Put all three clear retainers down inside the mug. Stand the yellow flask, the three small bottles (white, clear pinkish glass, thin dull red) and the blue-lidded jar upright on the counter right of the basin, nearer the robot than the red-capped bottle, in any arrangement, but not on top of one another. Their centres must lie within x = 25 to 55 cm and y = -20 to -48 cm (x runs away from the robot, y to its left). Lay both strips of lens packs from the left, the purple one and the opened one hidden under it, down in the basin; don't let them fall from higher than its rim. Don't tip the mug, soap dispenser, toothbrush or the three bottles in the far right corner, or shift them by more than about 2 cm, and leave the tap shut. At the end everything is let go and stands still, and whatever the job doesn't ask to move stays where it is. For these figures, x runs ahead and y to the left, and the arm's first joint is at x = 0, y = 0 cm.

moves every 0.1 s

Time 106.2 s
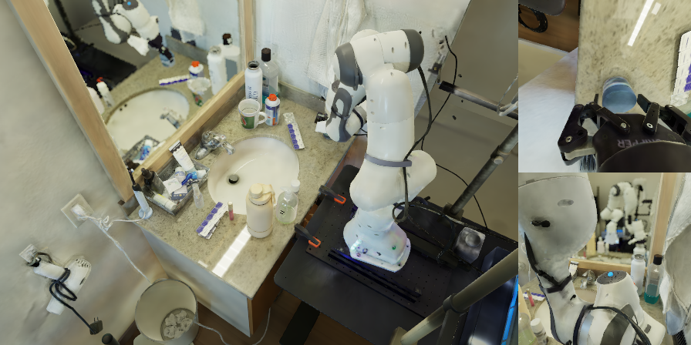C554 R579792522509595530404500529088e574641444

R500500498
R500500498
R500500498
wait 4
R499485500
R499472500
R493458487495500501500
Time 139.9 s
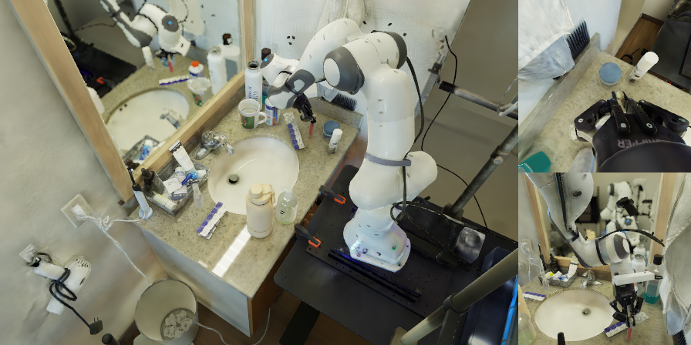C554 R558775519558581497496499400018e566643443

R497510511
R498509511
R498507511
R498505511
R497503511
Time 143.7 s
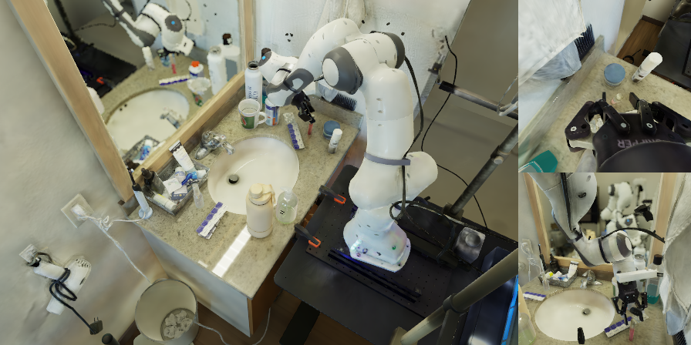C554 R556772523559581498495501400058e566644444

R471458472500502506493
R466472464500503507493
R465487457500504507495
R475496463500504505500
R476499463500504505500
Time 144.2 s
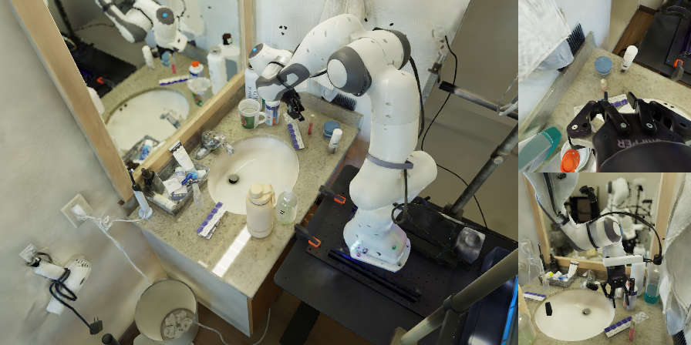C554 R544764514554584497491502400051e566638437

R474499463501505506500
R469499461501505507500
R475498467502504506500
R473498467502504507500
R471498467502505508500
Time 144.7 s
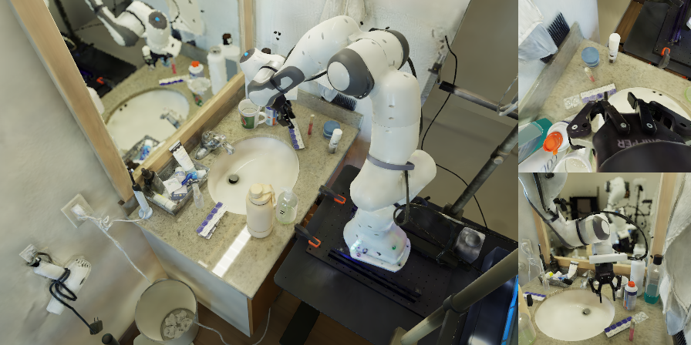C554 R533764503550587495486502401051e565636433

R467499464503505509500
R474499471503504508500
R473499469503504508500
R471499468502505508500
R466498465502506509500
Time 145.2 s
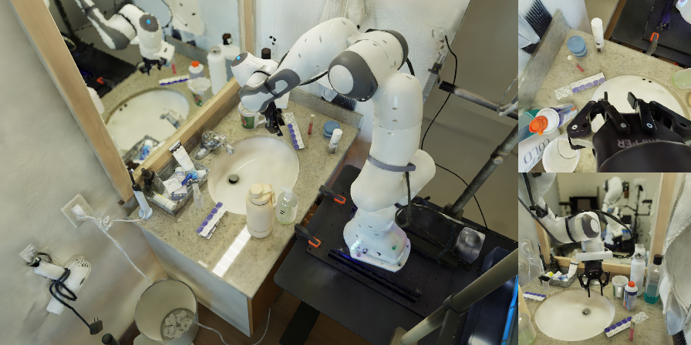C554 R521763494543590494481503402051e564634430

R473498471502505507500
R472498471503504507500
R470498470503505508500
R466498467503505509500
R474498472502505508500
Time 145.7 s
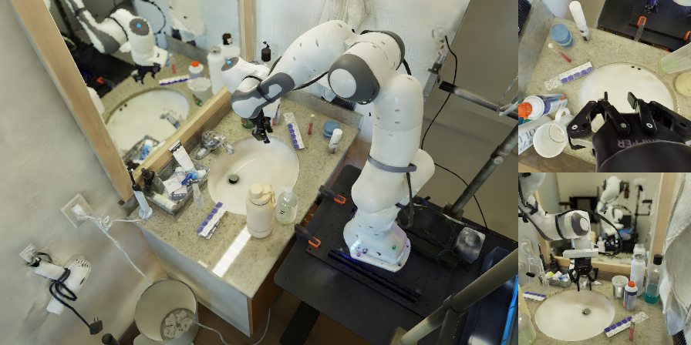C554 R509763484537593494475504403051e562634427

R473497471502505507500
R471496471502505508500
R467496468503506509500
R474496473503505507500
R473496472503505507500
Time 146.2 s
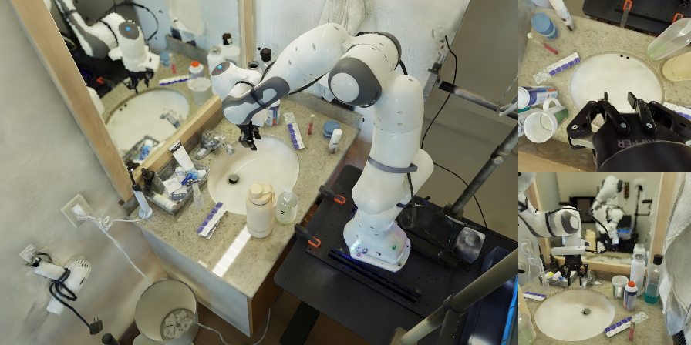C554 R497762474531595494470504405051e561633424

R471495471502505508500
R467495469502505509500
R474495474502504507500
R473495474502505507500
R470494473502506508500
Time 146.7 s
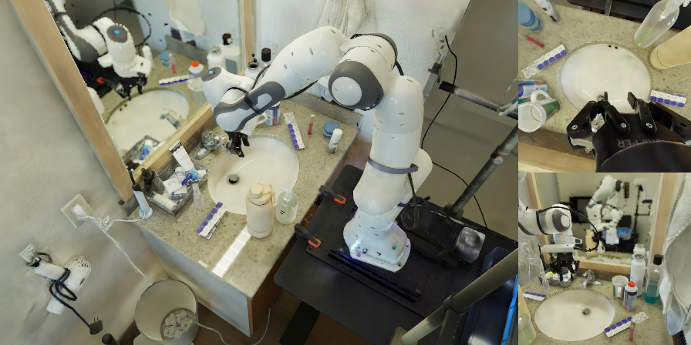C554 R486761465525597495465504406051e559632421

R465494471502506509500
R472494476502505507500
R470494476502505507500
R467494475502505507500
R462494473502506508500
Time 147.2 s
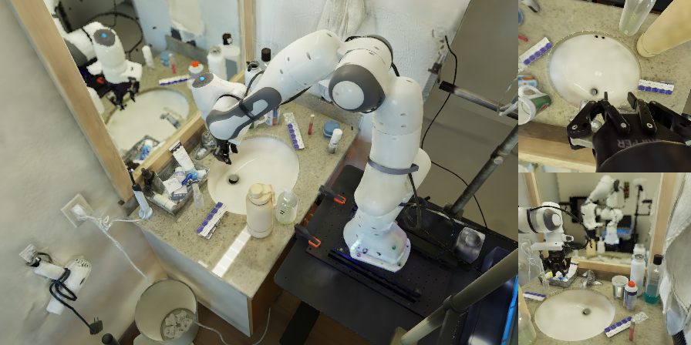C554 R474759455518598497460504408051e558632419

R468495478501505507500
R466497477501505507500
R463500476501506508500
R459501473501506508500
R465503477500505507500
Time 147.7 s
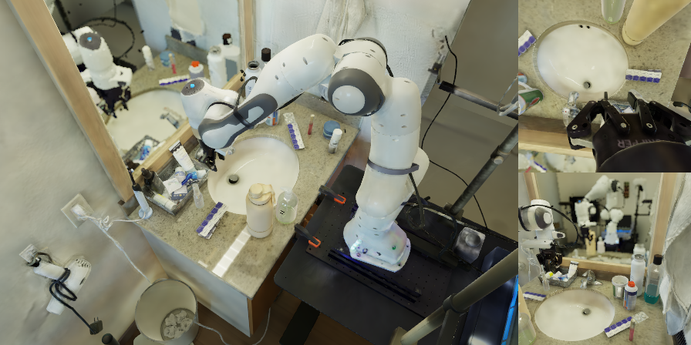C554 R463757446511599499455504411051e555633416

R465505476500505507500
R465506477500505507500
R465506478500505507500
R468506480501504506500
R475505486501503505500
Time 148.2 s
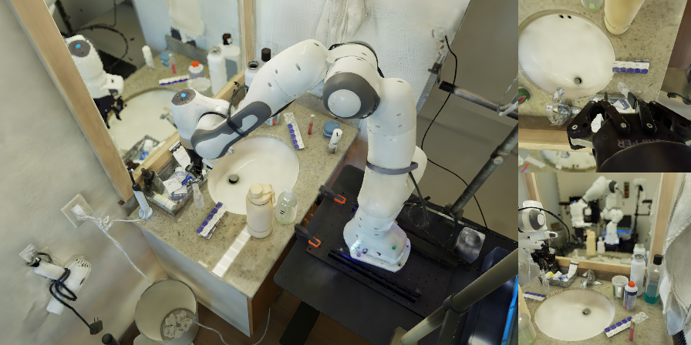C554 R453758437506600499450501413051e551634416

R478505490501503504500
R481505493501502504500
R482505494501502504500
R484505495502501504500
R485504495502501503500
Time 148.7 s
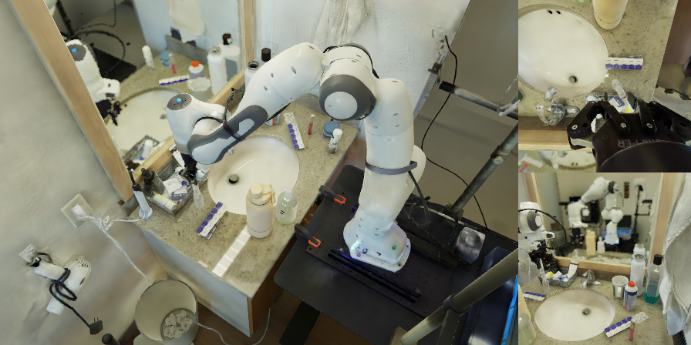C554 R448759434503600498448500414051e549636416

R486504496502501503500
R486504496502501503500
R486504497502501503500
R488504499502501503500
R491503500501500503500
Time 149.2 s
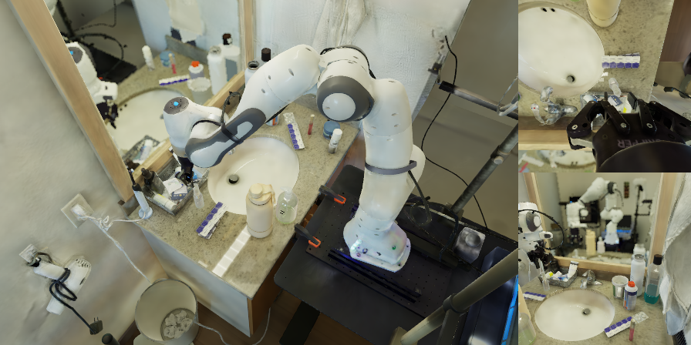C554 R446760431502600499447500415051e548637415

R492503502
R493502502
R494502502
R494502502
R495502502
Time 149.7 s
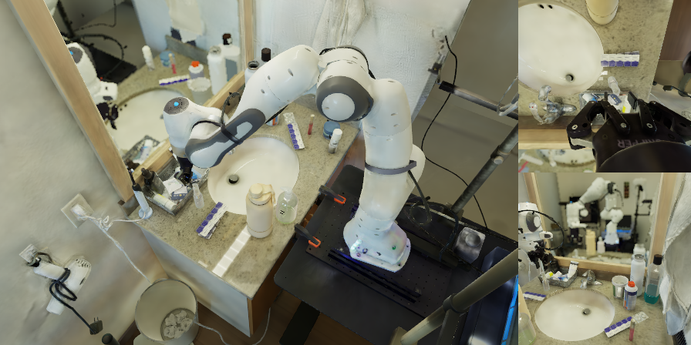C554 R444760431500600499447499415051e548637415

R497502502
R499501502
hold
hold
hold
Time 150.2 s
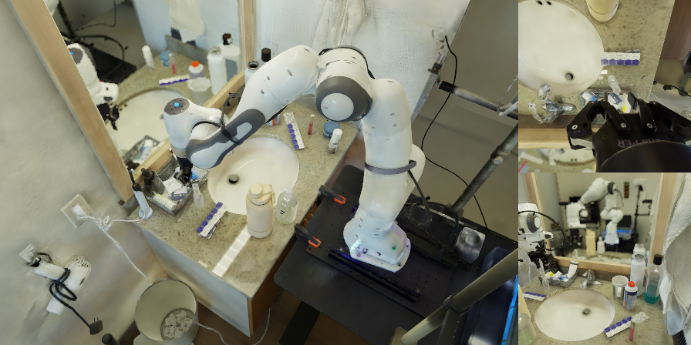C554 R444760432500600499447499415051e547637416

hold
hold
R500506499
R500513499
R500520499
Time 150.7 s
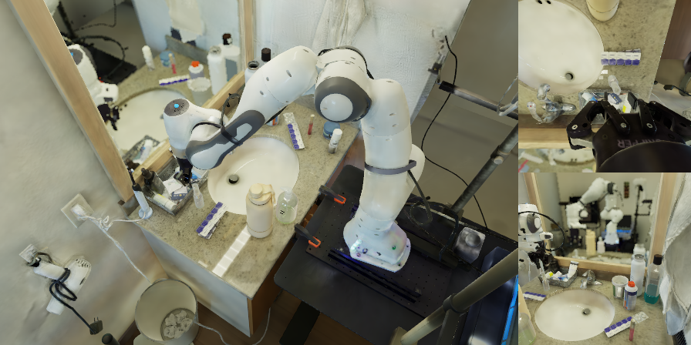C554 R443762432500600500447500415051e547638416

R501524498
R501520498
R502517498
R502513499
R502511499
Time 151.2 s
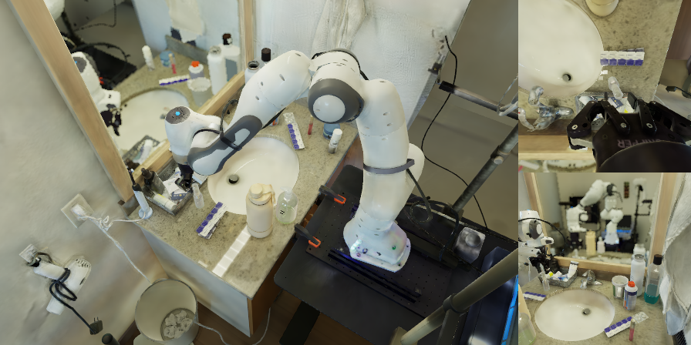C554 R443768432500600500447500415051e544640417

R502511499
R502508499
R502508499
R502508499
R502509499
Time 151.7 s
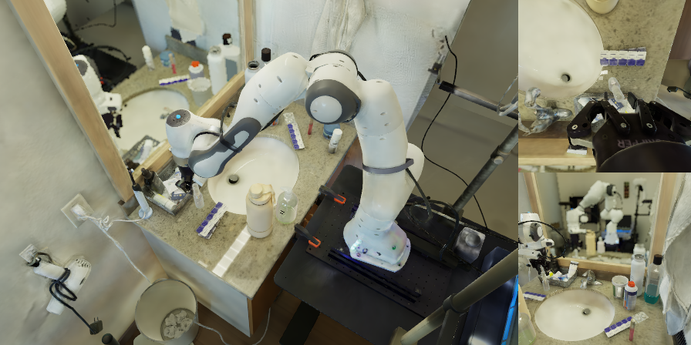C554 R443771432500600500447500415051e543641418

R502507499
R502505499
R502502499
R502501500
R502501500
R502501500
R502501499
R502501499
R502500499
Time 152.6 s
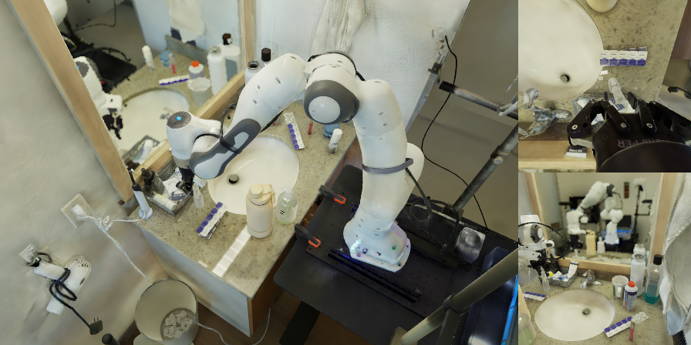C554 R443773431500600500447500415051e542642418

hold
hold
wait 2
R501499500501500500460
R501499500501500500460
R501499500500500500460
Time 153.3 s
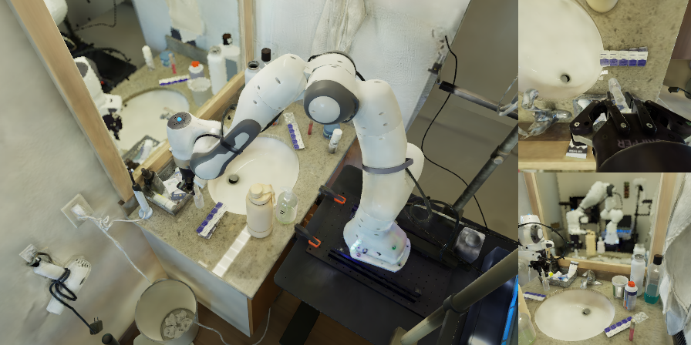C554 R443773431500600500447500415034e542642418

R501498500500500500462
R501498500500500500471
R501498500500500500478
R501498500500500500479
R501498500500500500479
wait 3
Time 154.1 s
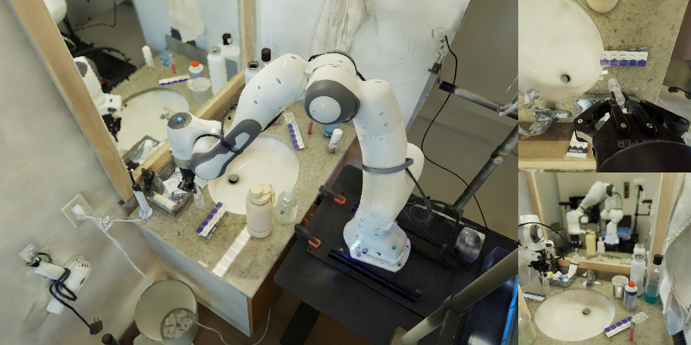C554 R444773431500600500447500415021e542642418

hold
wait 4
R502489501
R504477502
R517475510
R531477516
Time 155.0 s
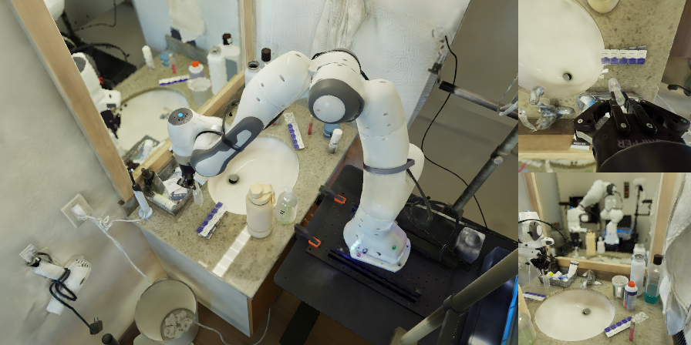C554 R444768433498600501447500415021e545639417

R542483521
R536490515
R536493514
R536495514
R539495517
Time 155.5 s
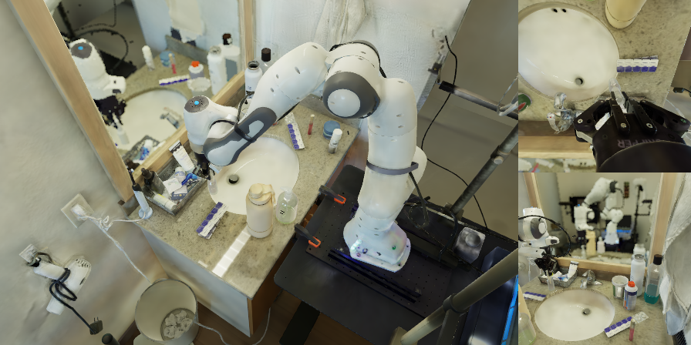C554 R458765441501600501446501416021e553634416

R531496514
R532496515
R534496516
R537496519
R530496515
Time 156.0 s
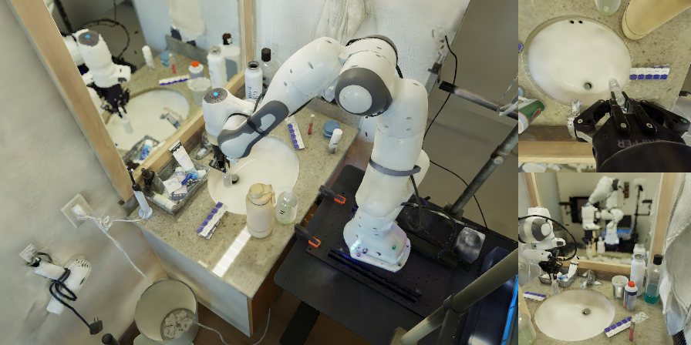C554 R471764449501600501446501416021e560630414

R531496517
R532497518
R536497521
R529497517
R530497517
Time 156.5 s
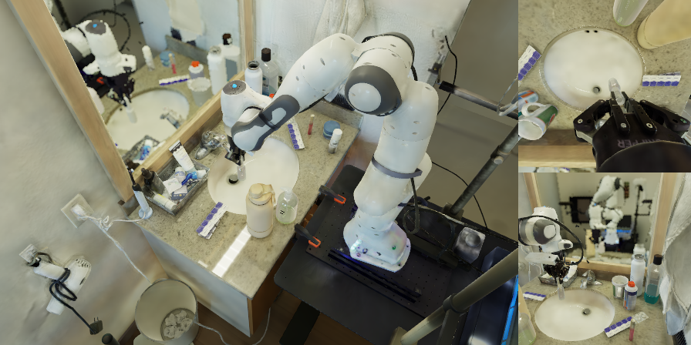C554 R484764457501600501446501416021e566627412

R531497518
R536498521
R528498517
R529498518
R530498519
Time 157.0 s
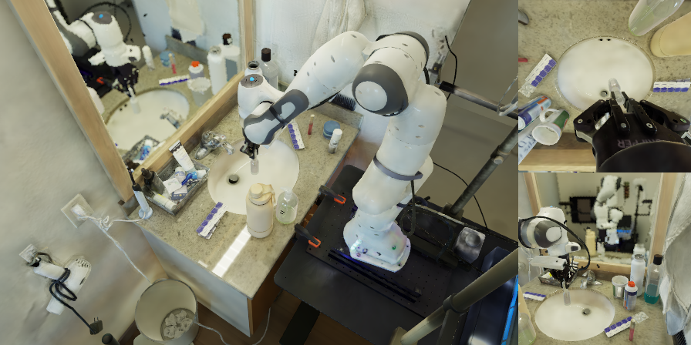C554 R496764464501600500446501416021e571625411

R535498522
R527498518
R529498519
R530498519
R534497522
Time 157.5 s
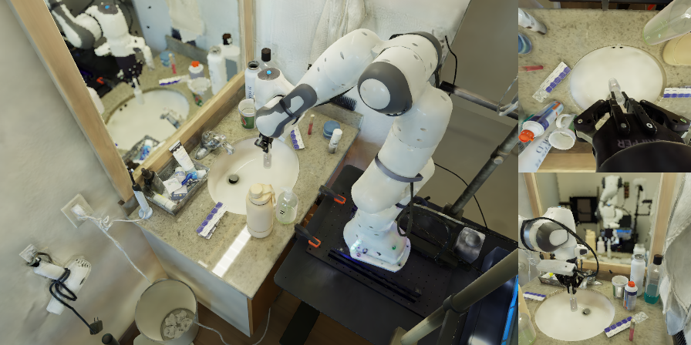C554 R509764472501600500446501416021e575624409

R527497518
R528497520
R529497521
R533498524
R526498519
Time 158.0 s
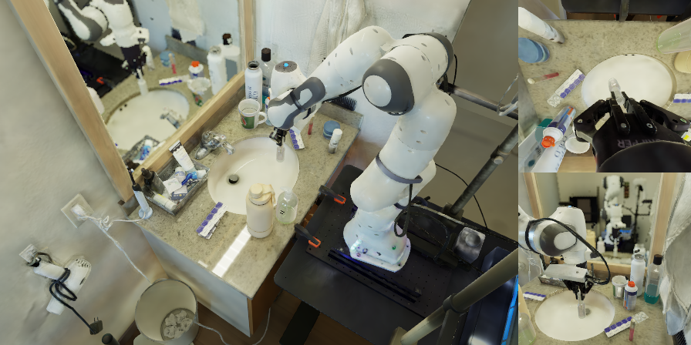C554 R522763479501600500446501416021e579623409

R528499520
R529499521
R533499525
R526499521
R528499521
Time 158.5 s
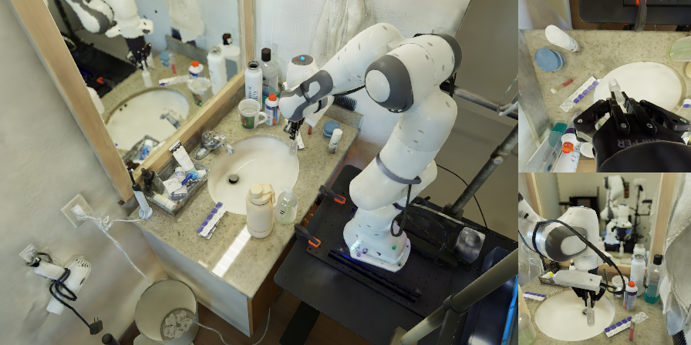C554 R535763487501600500446500416021e581623409

R529499522
R533500525
R526500521
R527500523
R528501525
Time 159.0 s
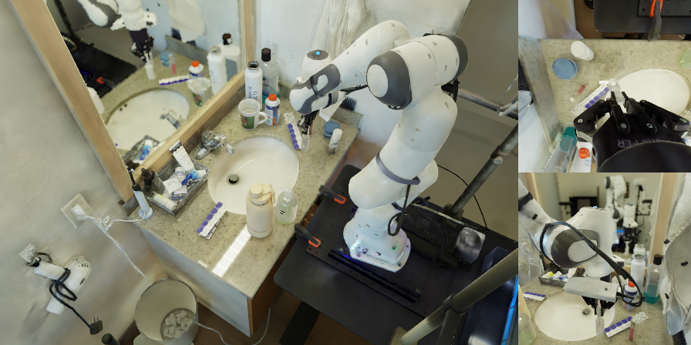C554 R547763494501600500446500416020e584623411

R533502529
R525502526
R524506527
R520510526
R518512526
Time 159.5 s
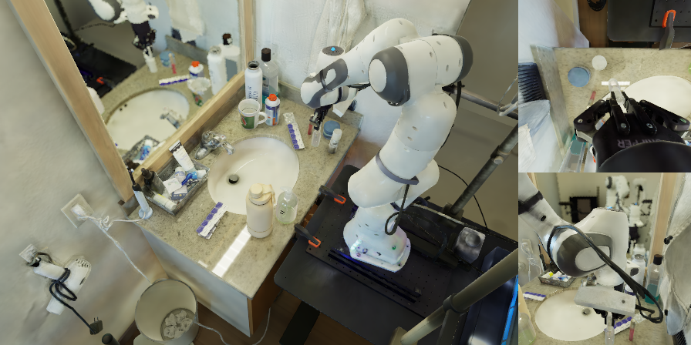C554 R559763499500600501446501416020e585623412

R516513526
R510511522
R503513518
R498515515
R496516513
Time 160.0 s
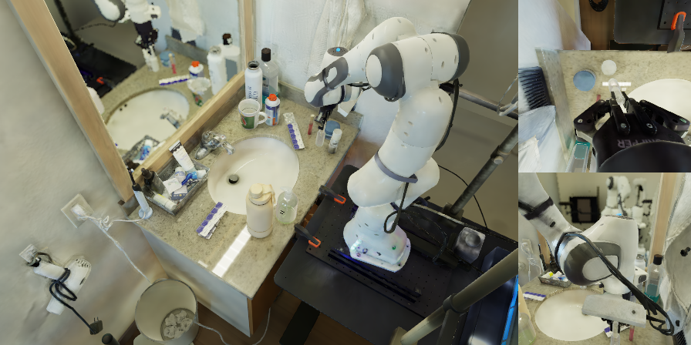C554 R563767502500600500446501416020e585624416

R496516512
R496515512
R496514512
R496514512
R496513512
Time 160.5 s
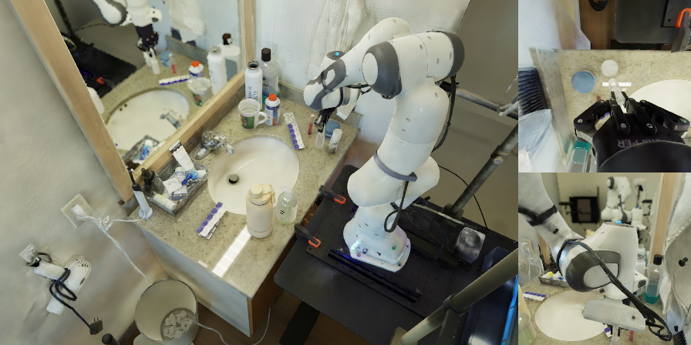C554 R563770502500600500446500416020e584625419

R496510512
R496508512
R496506512
R496504512
R496504512
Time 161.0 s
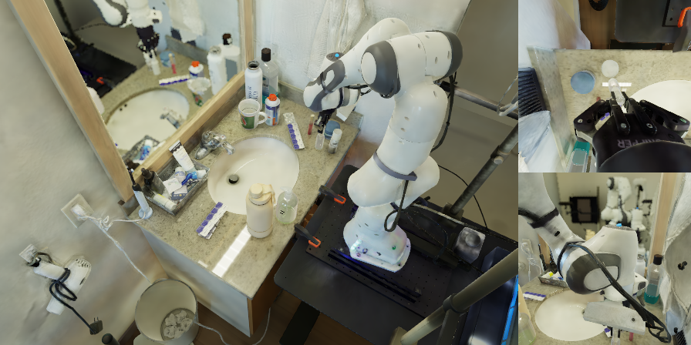C554 R563772502500600500446500416020e583626421

R496504512
R497505510
R498504507
R498503504
hold
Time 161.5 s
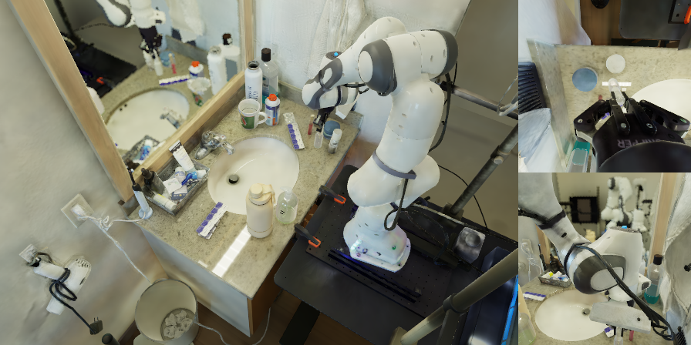C554 R562773505500600500447500415020e583627423

hold
R500498498
R500498498
R501498498
R501498498
R501498498
R500498498
R500498498
R500498498
R500498498500501500530
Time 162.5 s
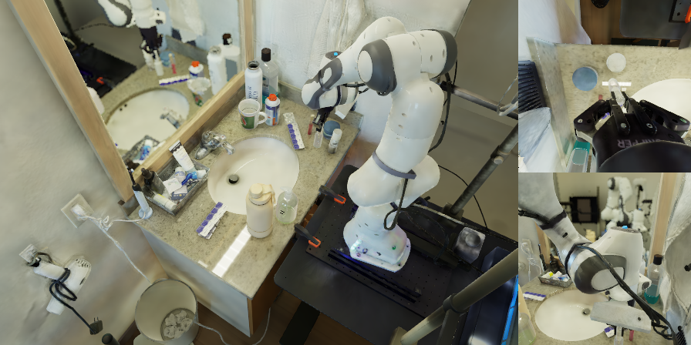C554 R562773506500600500447500415020e583627424

R500499497500501500530
R500499497500501500530
R501500497500500500522
R501501496500500500514
R501501497500500500505
